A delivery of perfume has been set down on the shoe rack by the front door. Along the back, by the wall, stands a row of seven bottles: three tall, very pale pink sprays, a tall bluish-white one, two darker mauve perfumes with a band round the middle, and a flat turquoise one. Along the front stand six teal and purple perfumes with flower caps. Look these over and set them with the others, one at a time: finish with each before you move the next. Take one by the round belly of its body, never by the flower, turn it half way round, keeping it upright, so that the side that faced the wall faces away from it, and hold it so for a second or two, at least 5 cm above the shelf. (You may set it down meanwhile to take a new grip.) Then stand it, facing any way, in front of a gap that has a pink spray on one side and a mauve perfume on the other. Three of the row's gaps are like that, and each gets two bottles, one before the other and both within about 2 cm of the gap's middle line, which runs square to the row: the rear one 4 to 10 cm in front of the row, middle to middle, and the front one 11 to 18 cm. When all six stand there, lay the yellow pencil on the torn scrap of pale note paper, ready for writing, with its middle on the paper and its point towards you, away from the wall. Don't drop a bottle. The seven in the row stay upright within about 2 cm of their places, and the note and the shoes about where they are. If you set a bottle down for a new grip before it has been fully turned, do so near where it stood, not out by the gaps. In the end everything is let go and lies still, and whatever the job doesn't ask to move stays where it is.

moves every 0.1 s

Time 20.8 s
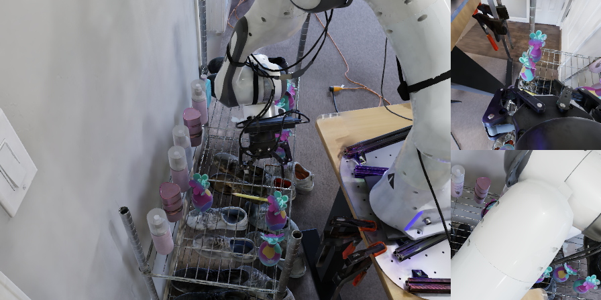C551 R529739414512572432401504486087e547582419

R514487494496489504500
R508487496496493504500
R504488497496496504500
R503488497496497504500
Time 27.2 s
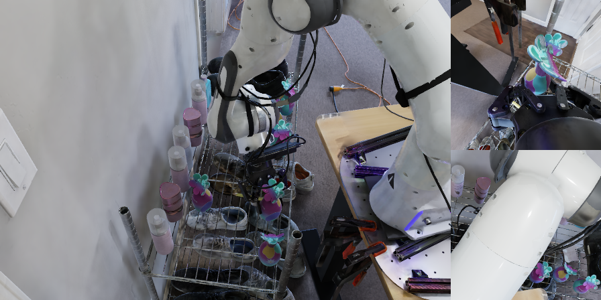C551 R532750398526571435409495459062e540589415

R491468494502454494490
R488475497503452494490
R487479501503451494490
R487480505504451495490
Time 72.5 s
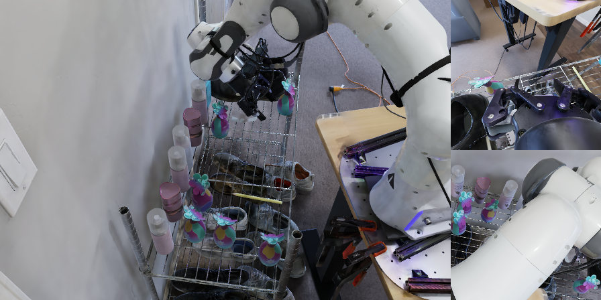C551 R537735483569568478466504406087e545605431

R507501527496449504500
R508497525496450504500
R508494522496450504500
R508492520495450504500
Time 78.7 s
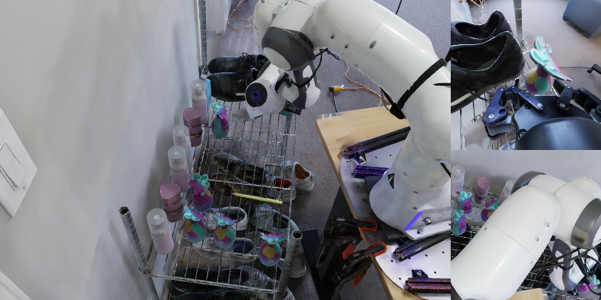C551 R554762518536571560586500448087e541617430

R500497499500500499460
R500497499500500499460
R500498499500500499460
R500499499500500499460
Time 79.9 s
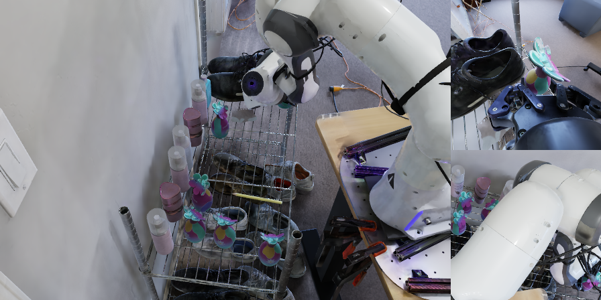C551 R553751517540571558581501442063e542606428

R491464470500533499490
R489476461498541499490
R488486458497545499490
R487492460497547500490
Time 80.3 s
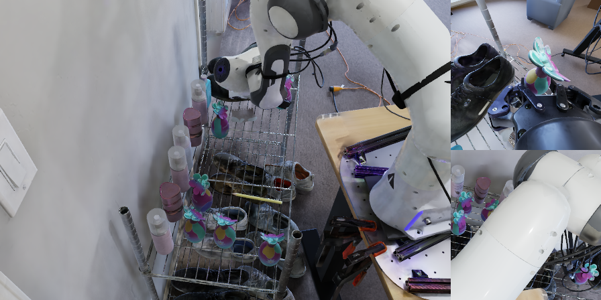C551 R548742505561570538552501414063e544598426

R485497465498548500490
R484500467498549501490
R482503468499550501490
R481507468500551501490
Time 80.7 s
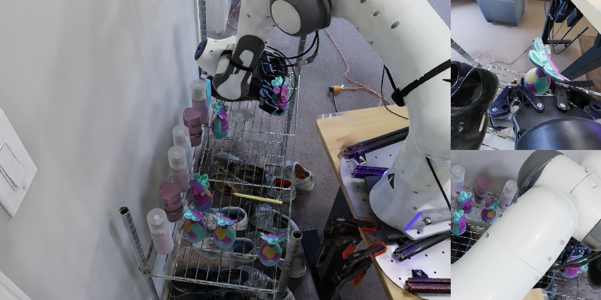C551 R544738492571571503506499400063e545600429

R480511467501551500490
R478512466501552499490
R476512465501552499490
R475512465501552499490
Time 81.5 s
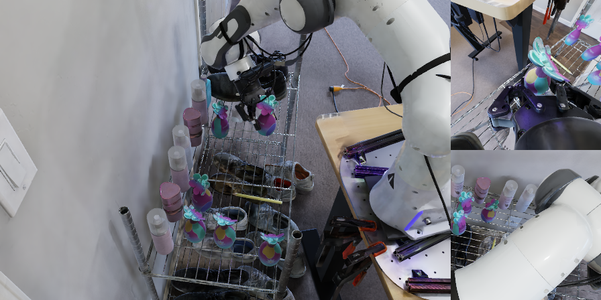C551 R532739469540571443419499442063e552606438

R476503460499553498490
R476500460500553498490
R477497460500553498490
R479494459500553498490
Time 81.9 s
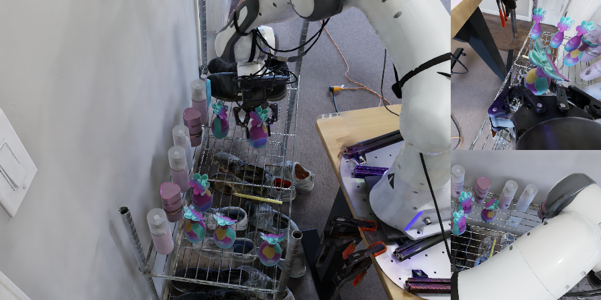C551 R524741458507570429401498488063e558601440

R481493461500550498490
R484492464500548497490
R488492470500542497490
R491493476500536496490
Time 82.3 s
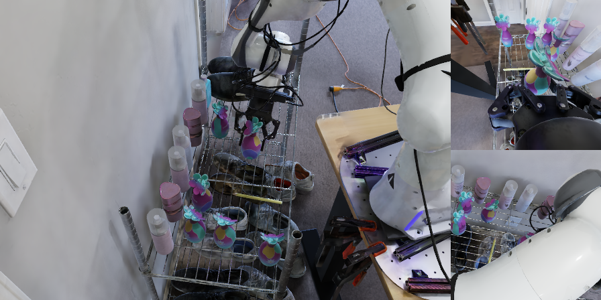C551 R518741447476570432405498531063e562591440

R495493484500528497490
R496494491500522497490
R497495498500515497490
R498496503500511498490
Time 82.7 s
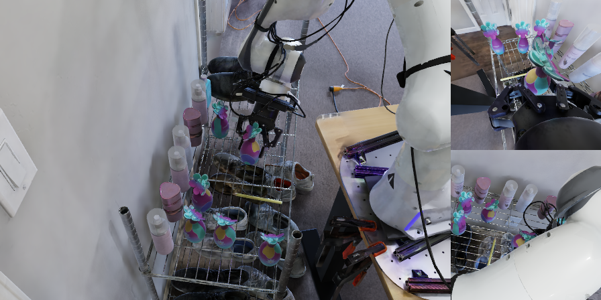C551 R517740441467570437411499546063e565587439

R498497506500508498490
R498499507500508498490
R498499508500507498490
R497500508500507498490
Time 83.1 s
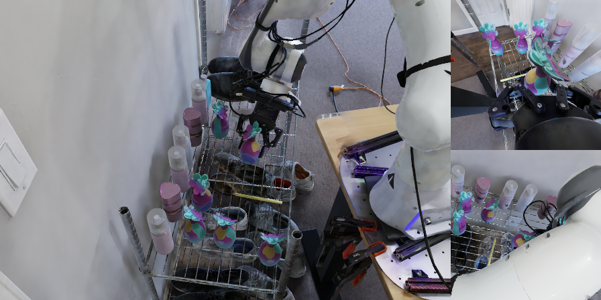C551 R517740442465570438412500548063e565586438

R498499506500505499490
R498499504500504499490
hold
hold
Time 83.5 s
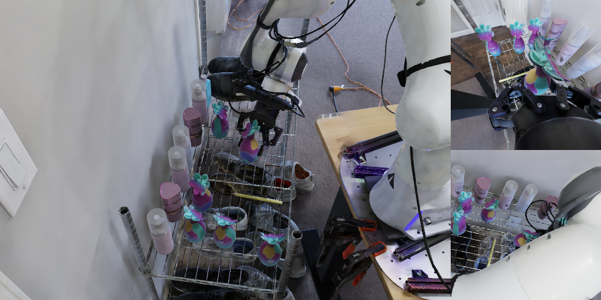C551 R517739443463570439415501552063e566586439

hold
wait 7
R497501492
R493502484501502500490
R484503466501504500490
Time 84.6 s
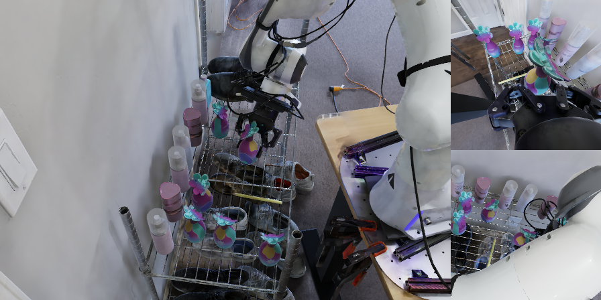C551 R515740441462570440416501554063e565586438

R478504451501505500490
R474506438501506501490
R473509431501506501490
R477514438502505501490
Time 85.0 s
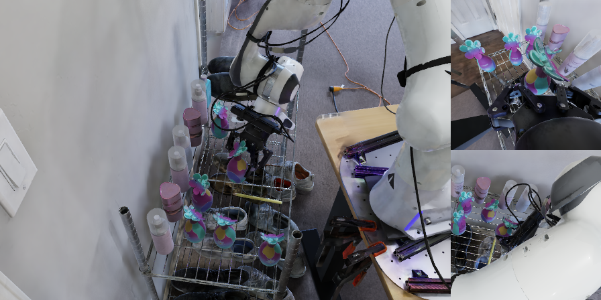C551 R506742423457570443422502562063e562585436

R482519448502504501490
R488531467502503501490
R491544480
R494548492
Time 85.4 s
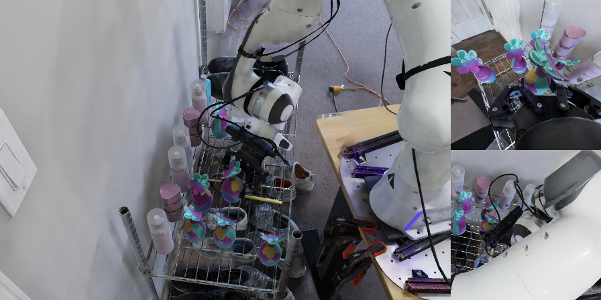C551 R504747411456571446424502565063e558588434

R493550499
R492544502
R492538504501499503490
R493531504501499503490
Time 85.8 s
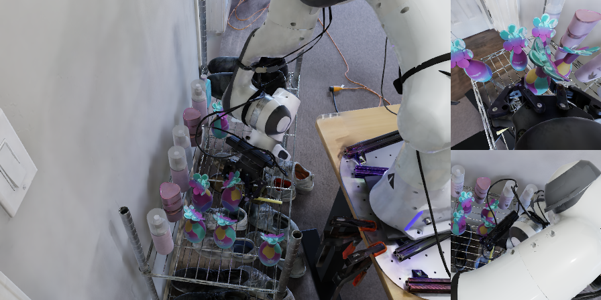C551 R503756410455571446424502566063e556597438

R494526505502499502490
R495521504
R496519503502499502490
R496516503502498502490
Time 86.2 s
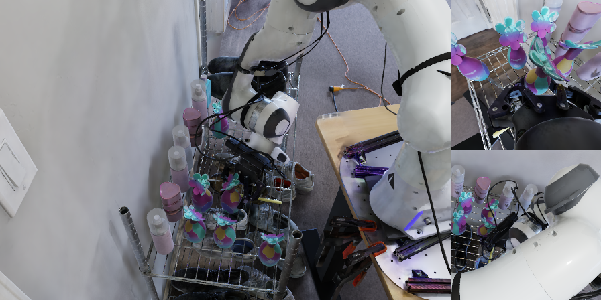C551 R503759410455571446425502566063e555600438

R497515502502498502490
R497514502502498502490
R497514502
R497513502501498502524
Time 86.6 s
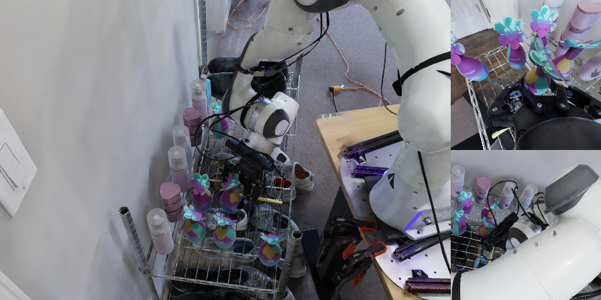C551 R503759410454571446425502566063e555601439

R498513502501498502524
R498512501501499501524
R499509500500499501519
R499506499500499501510
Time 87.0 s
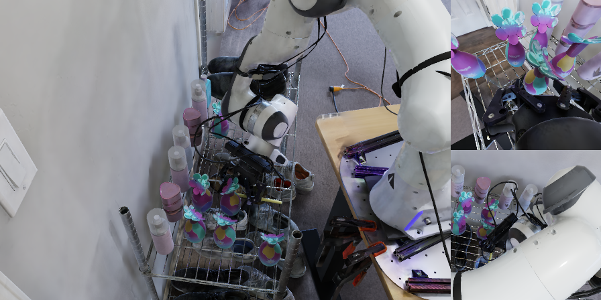C551 R502762411454571446424500565086e554603439

R500503500
R500500500
R500498500
R500497500
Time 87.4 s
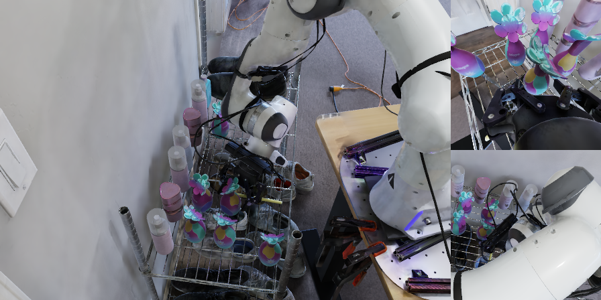C551 R502763411454571446424500565087e553604439

R500497500
R500497500
R500497500
R500498500
R501498500
R501498500
R501498500
R501498500
R501498500
R501498500
R501498500
R501498500
R501498500
R501498500
R501498499
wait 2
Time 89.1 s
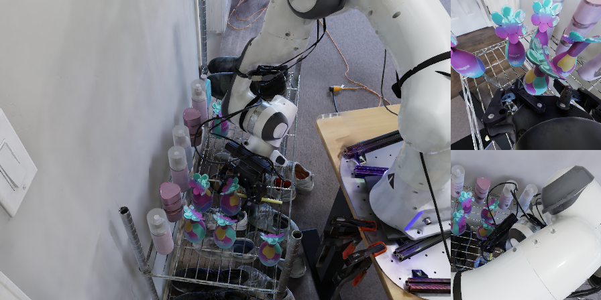C551 R502762411454571446424500564087e554603438

hold
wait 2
R502493504
R505486507
R511471513
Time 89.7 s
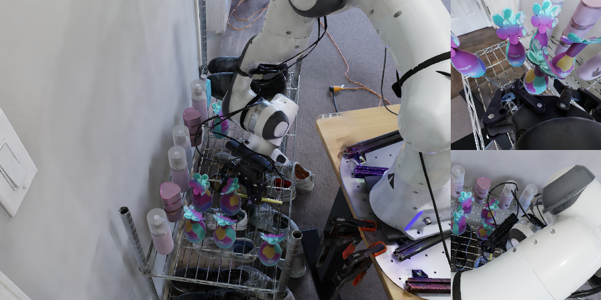C551 R503761412454571446424499565087e554601438

R516459517
R520447517
R524440515499498499500
R528435504499494498500
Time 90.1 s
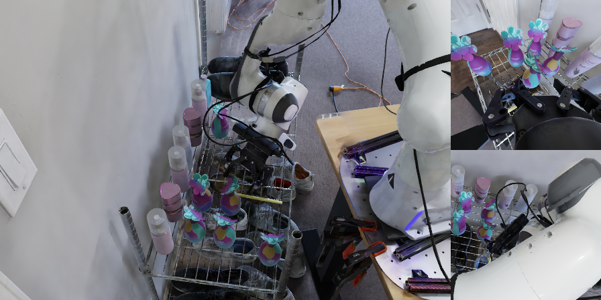C551 R507748418452570447424497565087e559589436

R531433493499490497500
R532440478499486497500
R533448468499483497500
R535467456500478497500
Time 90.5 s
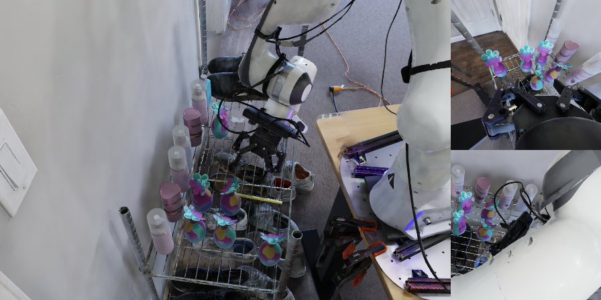C551 R515731413459569441417497555087e564574428

R537483447500475496500
R537501443501473496500
R536512443501472497500
R531519453502474499500
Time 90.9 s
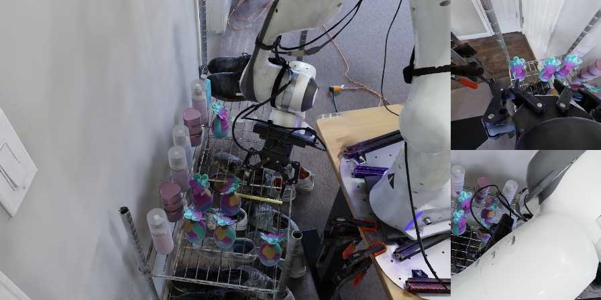C551 R526729395475569432406500534087e563570422

R527524463503477499500
R519525476503482499500
R513524485503486500500
R507519494503490500500
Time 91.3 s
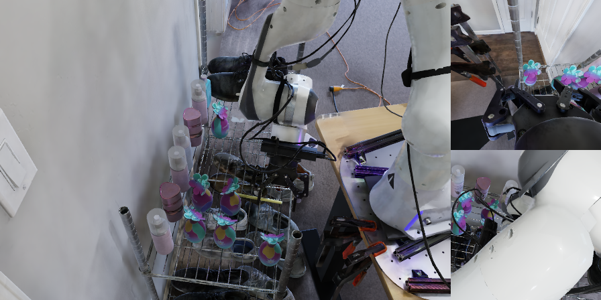C551 R532732386485569429402501521087e559571421

R503515500503492500500
R500513503503494500500
R498511504503495500500
R498511504503495500500
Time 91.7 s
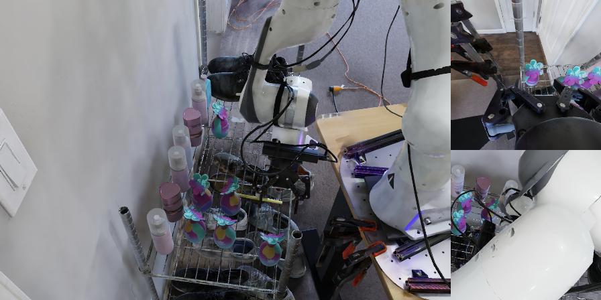C551 R533733385487569429402500519087e558572421

R498511504503495500500
R497510503502496500500
R496508501
R497506501
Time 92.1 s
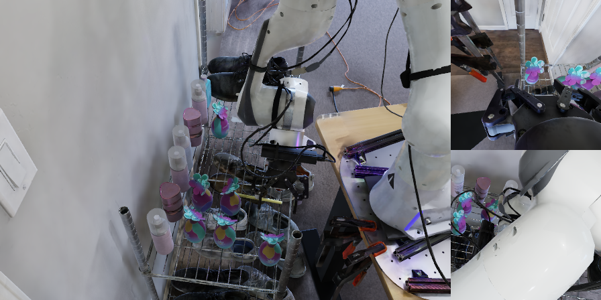C551 R533735386489571430401500515087e557574422

R498503500
hold
hold
R501498500
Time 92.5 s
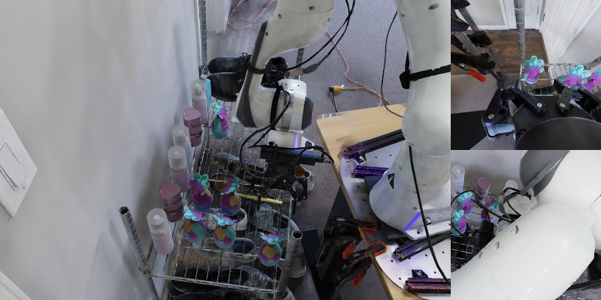C551 R533736386490571430401500515087e556575422

R501498500
R501498500
R501498500
R501498500
R501498500
R501498500
R501498500
R501498500
R501498500
R501498500
R501498500
R500498501
R500498501
R500498501
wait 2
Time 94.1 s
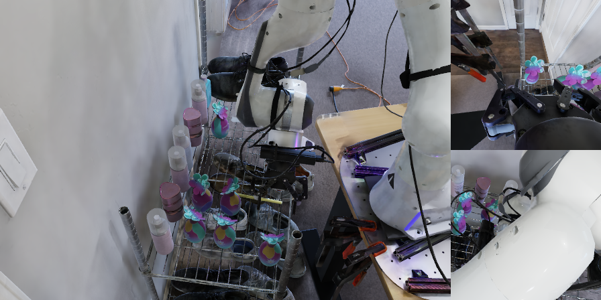C551 R533736386490571430401500515087e557574422

hold
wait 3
R499509495
R498517491
R496536480
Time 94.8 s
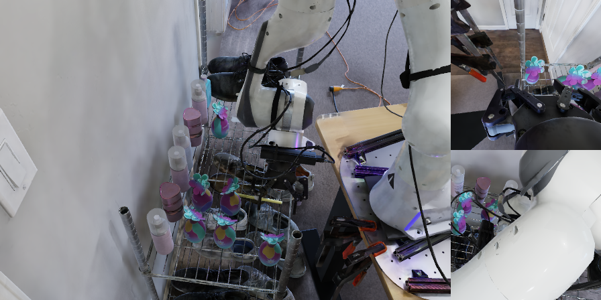C551 R533736386490571430401501515087e556576423

R493554471
R490565465
R490570464
R491563470
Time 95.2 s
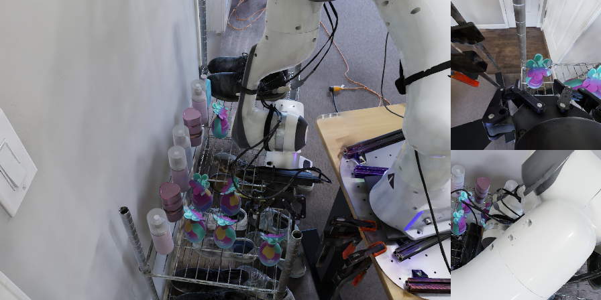C551 R532749377491571430401502514087e550587426

R491555476
R491543484
R491533489
R492525492
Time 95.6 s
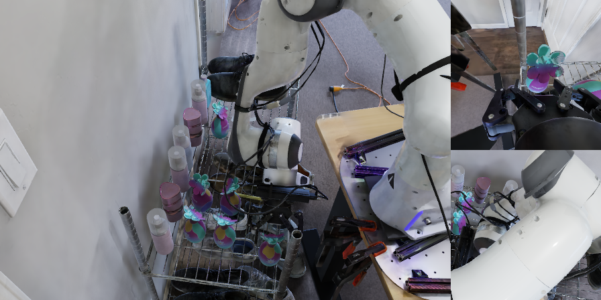C551 R532758373491570429401502515087e546598429

R494521493
R495517494
R496515494
R497513494
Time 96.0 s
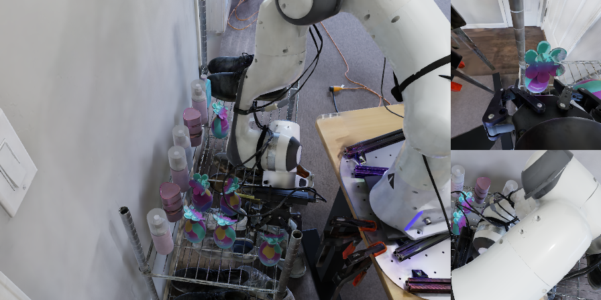C551 R531760372491570430401502515087e545601429

R497513494
R497512494
R498511495
R499509497
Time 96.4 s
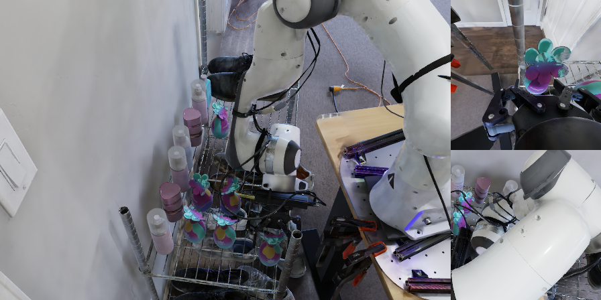C551 R530762371490571430401501515087e544603429

R499505499
hold
hold
R500498501
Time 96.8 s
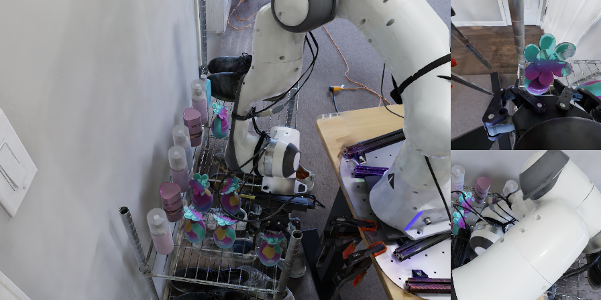C551 R530763371490571430401500515087e544604430

R500497501
R501497501
R501497501
R501497501
R501497501
R501497501
R501497501
R501497501
R501497501
R501497500
R501498500
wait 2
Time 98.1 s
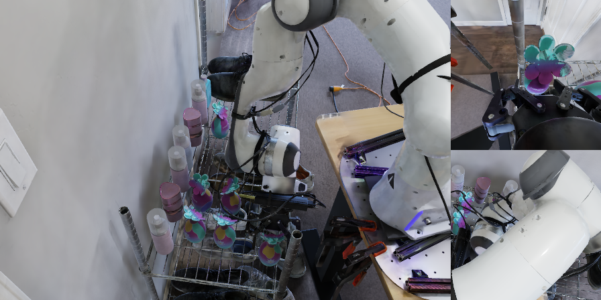C551 R530763371490571430401500515087e544604429

hold
hold
R500500500499500500460
R500500500499500500460
R500500500499500500460
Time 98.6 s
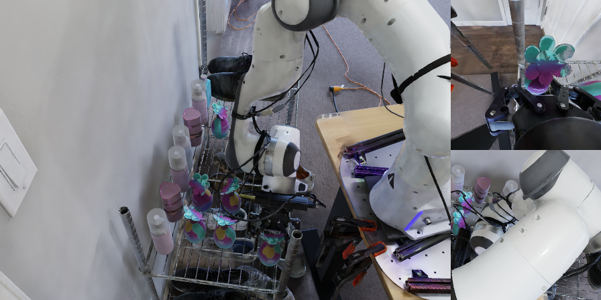C551 R530763371490571430401500515076e544604429

R500500500499500500460
R500500500499500500460
R500500500499500500460
R500490500499500500460
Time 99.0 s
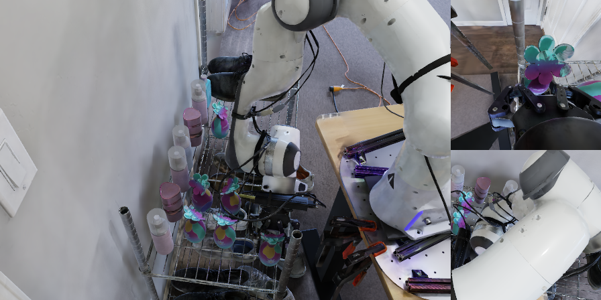C551 R530763371490571430401500515063e544603429

R500481500499500500460
R501463502499497500490
R502446504499495500490
R506443513499485499490
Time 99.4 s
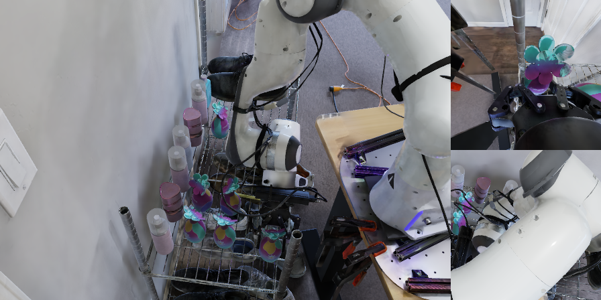C551 R530756372491570429401499512063e545597427

R511445520500477499490
R515457530501466498490
R517467534502458498490
R514477537502453497490
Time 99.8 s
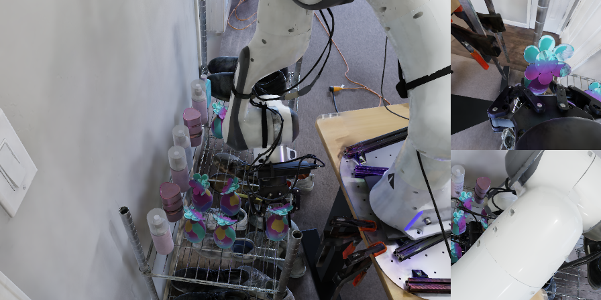C551 R535744382514570430403498478063e546583419

R508484539502451498490
R500490541502451498490
R496493543502451498490
R492494545502450498490
